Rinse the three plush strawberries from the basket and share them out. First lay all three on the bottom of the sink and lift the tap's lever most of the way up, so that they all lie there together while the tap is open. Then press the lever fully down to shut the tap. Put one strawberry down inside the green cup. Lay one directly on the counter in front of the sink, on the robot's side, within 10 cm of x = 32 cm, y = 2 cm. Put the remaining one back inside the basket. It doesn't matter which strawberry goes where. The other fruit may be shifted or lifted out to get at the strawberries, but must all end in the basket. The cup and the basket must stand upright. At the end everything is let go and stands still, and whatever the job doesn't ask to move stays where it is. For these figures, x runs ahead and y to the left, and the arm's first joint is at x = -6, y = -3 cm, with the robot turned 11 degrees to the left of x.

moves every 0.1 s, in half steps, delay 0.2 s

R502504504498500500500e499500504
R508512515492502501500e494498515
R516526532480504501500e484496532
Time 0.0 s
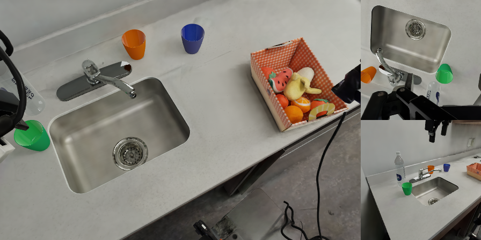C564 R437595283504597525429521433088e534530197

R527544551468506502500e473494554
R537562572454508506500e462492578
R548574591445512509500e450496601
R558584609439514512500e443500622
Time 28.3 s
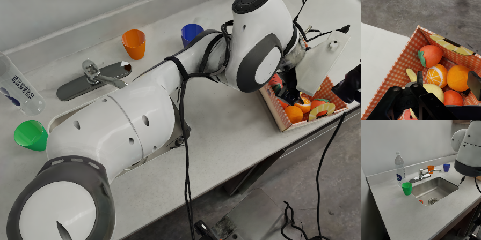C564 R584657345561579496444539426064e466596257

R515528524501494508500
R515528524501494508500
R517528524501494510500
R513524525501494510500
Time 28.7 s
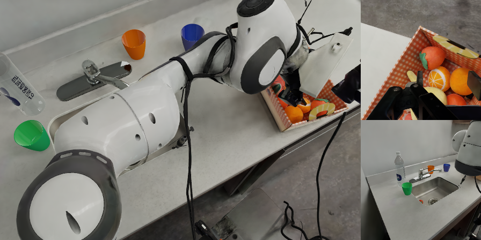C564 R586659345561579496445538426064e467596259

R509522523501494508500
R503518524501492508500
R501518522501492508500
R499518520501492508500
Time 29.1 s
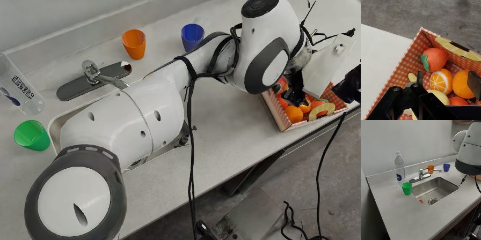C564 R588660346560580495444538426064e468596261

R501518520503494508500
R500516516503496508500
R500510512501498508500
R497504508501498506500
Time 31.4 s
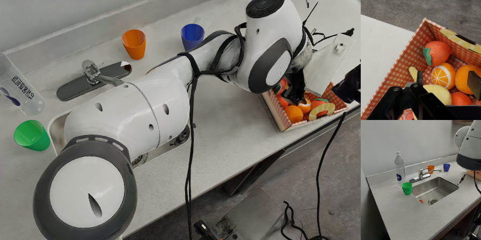C564 R588662348558582498446537424064e471592262

hold
hold
hold
R516526500
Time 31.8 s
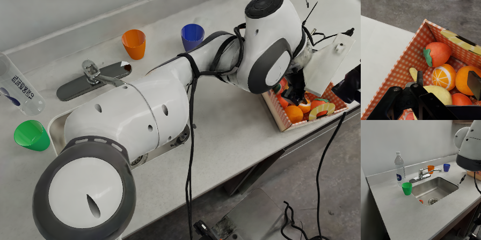C564 R588662348558581498446537424064e470593262

R534550498
R536554499
R547568504
R549568508
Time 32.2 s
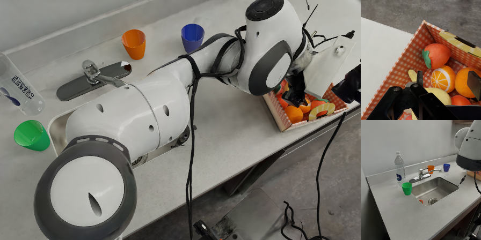C564 R590664347559581497445537425064e471594263

R546568512
R534552516
R527544521501496506500
R523540523501494506500
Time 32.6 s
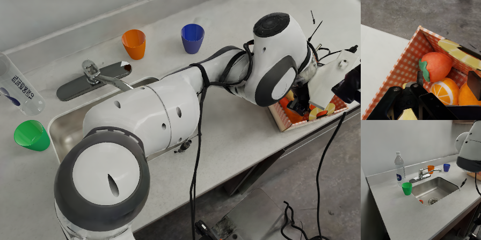C564 R596672345560580496444538426064e474596267

R519538526501494506500
R519538524503494506500
R519536522501494506500
R519534522501494506500
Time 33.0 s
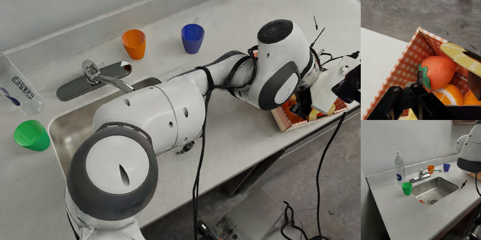C564 R599676345560580495444538427064e476598269

R519534520501494506500
R519534520501492506500
R517532520501492506500
R512528519501494506500
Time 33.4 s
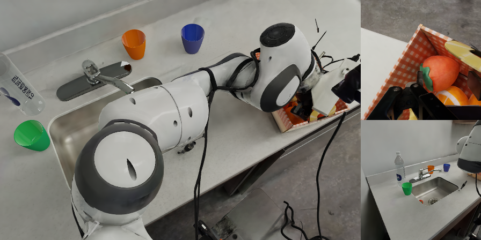C564 R601679345559580496443538427064e477599270

R510524519501494506500
R507520519501494506500
R507518519501494506500
R507518519501494506500
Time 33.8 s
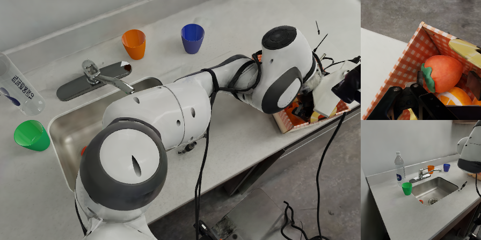C564 R602680345559580496444538427064e478600271

R507518519501494506500
R506514517501494504500
R506510513
R501504508
R497500504
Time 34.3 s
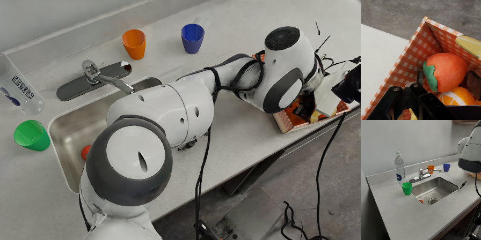C564 R603682346558581497444537426064e479600272

R496498501
hold
hold
R498500496
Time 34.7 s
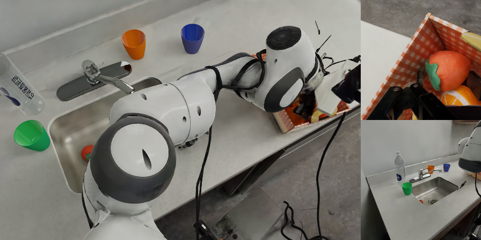C564 R603682348558582498445537425064e480600273

R498500496
R498500496
R498498496
R498498496
R498498496
R498498496
R498498496
R498498496
R499498496
R501498496
R501498496
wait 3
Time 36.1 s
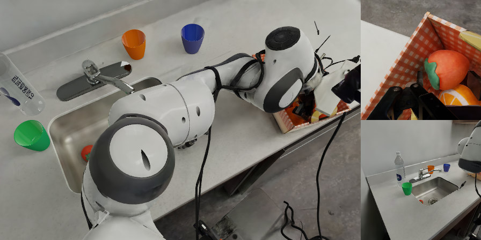C564 R603683348558582498445537425064e480600273

hold
hold
R500498500500502500460
R500498500500502500460
R500498500500502500460
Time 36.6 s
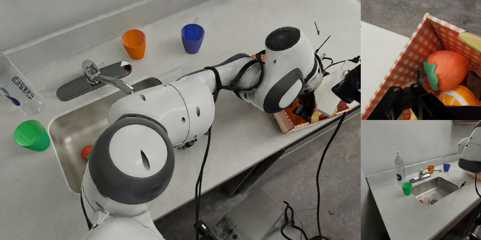C564 R603683347558582498445537425063e480600273

R498500500500502500460
R498502500500502500460
R498502500500502500460
R498502500500502500460
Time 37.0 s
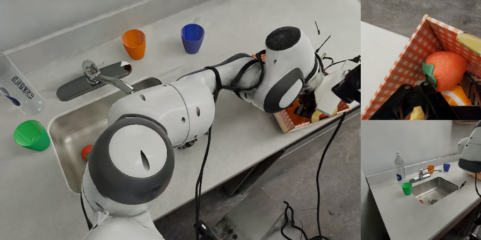C564 R603682347558582498445537425043e480600273

hold
hold
hold
hold
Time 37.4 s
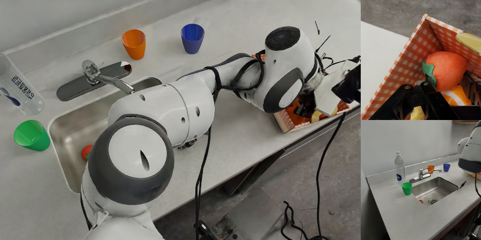C564 R603682348558582498445537425043e480600273

hold
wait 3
R484474502
R464446503
R438414506
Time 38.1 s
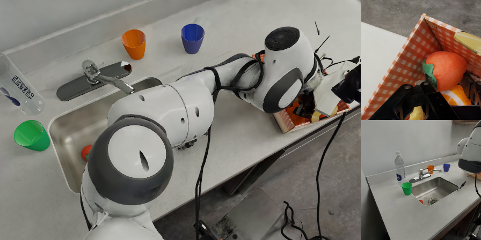C564 R602682347558582498444537426043e479600272

R418392504
R396390505
R384396505
R375406504
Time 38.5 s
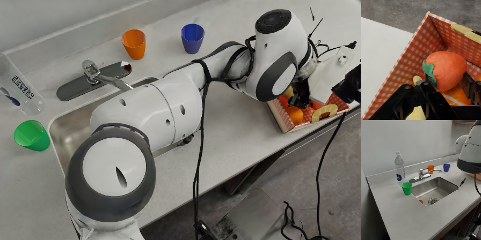C564 R594671350559581498445538426043e474599267

R373414504
R389428500499498506490
R405442498499498506490
R417452501499500508490e485464464
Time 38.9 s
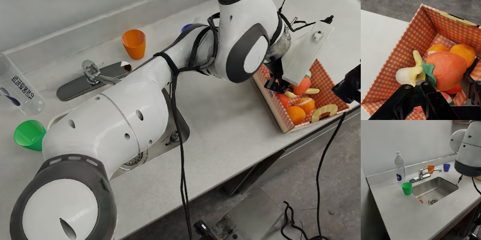C564 R575655352560580498446539426043e465596257

R444468501499500508490e495468478
R444468503497500506490
R440466504
R428462503
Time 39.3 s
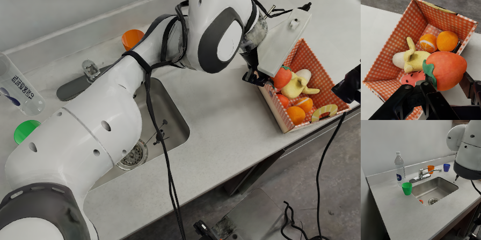C564 R561648352559581498445539426043e461594249

R440468504
R436468502
R434468500
R425466499
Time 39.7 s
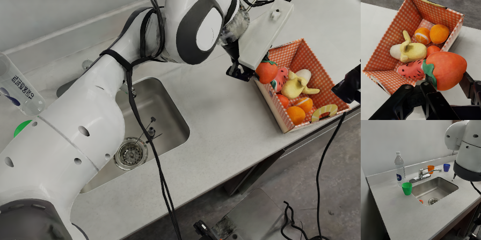C564 R550643352559581498445538426043e459593245

R440472502
R435476498
R433478496
R423476496
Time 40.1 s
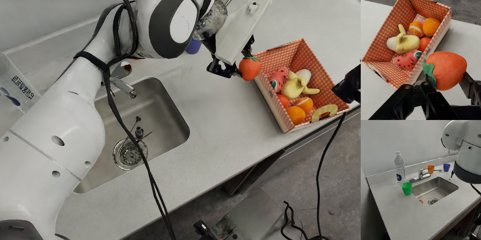C564 R540639351559581498445538426043e457593241

R439480498
R435482496
R433486495
R424486492e495488480
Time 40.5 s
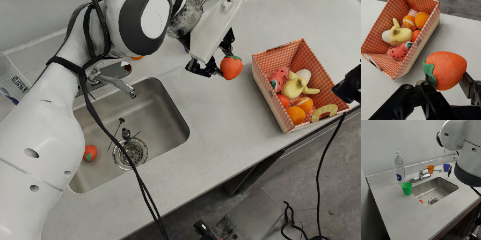C564 R527636350559581498445538426043e455592236

R439488494e498488484
R436492492
R436496492
R428500489
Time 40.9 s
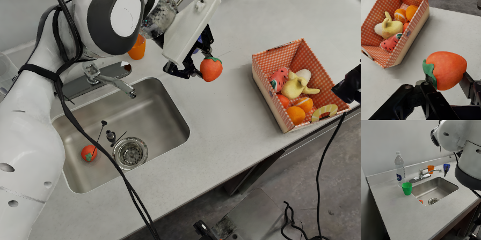C564 R515635347558582498444537426043e454592231

R445500493
R442506491497496504490
R440514490495494511490
R432520487494492517490
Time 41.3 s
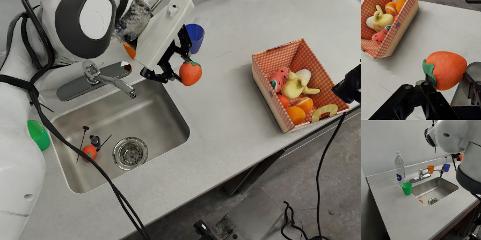C564 R503635345557582498444537426043e453592227

R441520493496494519490
R434532490495492525490
R428540489494492529490
R419548484490492534490
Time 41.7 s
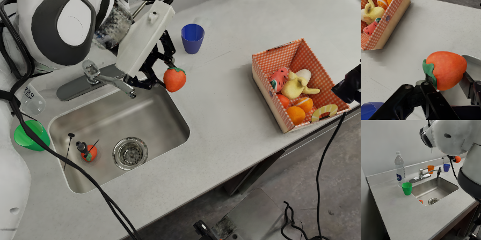C564 R494637341555584498445534424043e452592224

R432540487492492531490
R429544483492492533490
R425548479491492537490
R420558474489492540490
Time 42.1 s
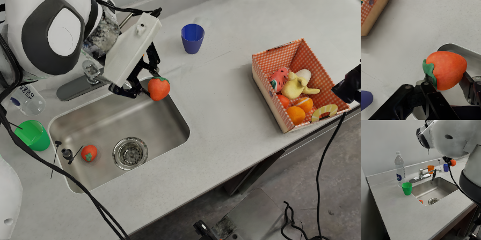C564 R484642338548587498445528421042e452592221

R436548476490494536490e511454489
R438552474491494537490
R438558474491492537490
R434566470491490539490
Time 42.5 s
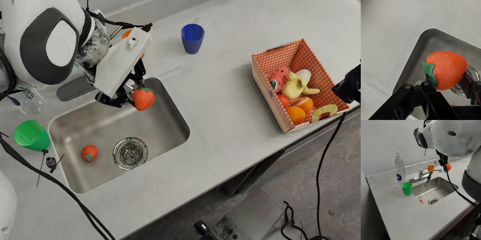C564 R475649335539592496445520419042e452591218

R444554475492490535490
R447556477492488535490
R445560479493488537490
R441570477491486541490
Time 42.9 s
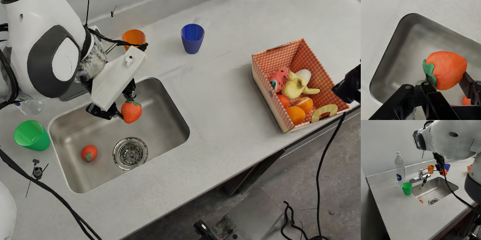C564 R466658331529595493444511418042e451591216

R453556482494488535490
R453558480494488535490
R451560478495486537490
R444570475493486541490
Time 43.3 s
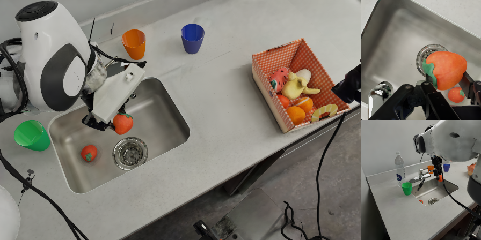C564 R460668328519598491446502416042e451590215

R455556480494488535490
R457556479494488535490
R453558480495488537490
R449568478495488541490
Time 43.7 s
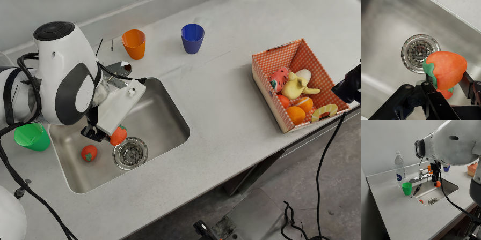C564 R454679324509599488450494414042e451591214

R458554485497490537490
R460556487497490537490
R458556487495490537490
R454564486493490541490
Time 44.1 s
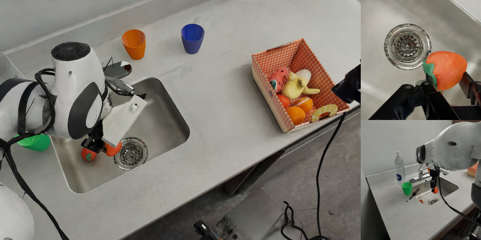C564 R449690320498599485455486412042e451592214

R461550491494492535490e511474537
R461550491496492535490e509478537
R457554493498492534490
R455562492498492534490
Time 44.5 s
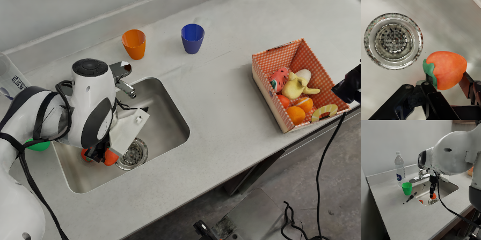C564 R445701316488597481460477411042e451594217

R463554497500494530490
R466548502501494522490
R469538508504496518490
R467534512506496513490
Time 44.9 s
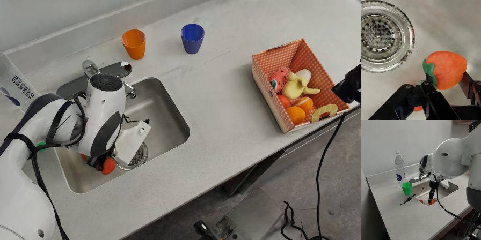C564 R441711313478595477464470411042e451595220

R470532514507496511490
R472530516507496509490
R476526517507496509490
R478522519505496509490
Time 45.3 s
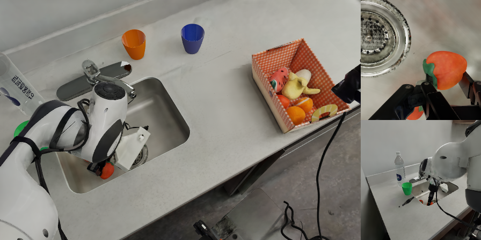C564 R439717311475594476465469412042e451597221

R480520519505498509490
R480518521505498509490
R478518521507498509490
R480514521507498509490
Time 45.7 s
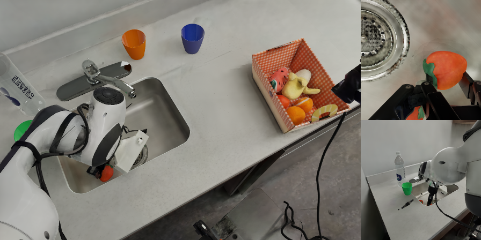C564 R438720310476594476466469412042e450599221

R480508521507498509490
R480504521505498509490
R482500520505498509490
R482500520505498509490
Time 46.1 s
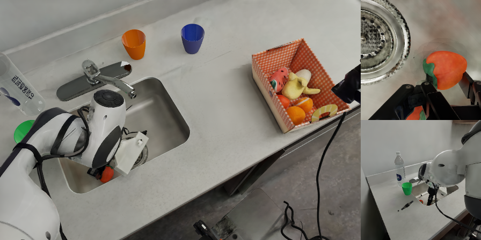C564 R437722310476594476465469411042e450600221

R484500520505498509490
R486500516505498507490
R488500514505500505490
R488500514503502506490
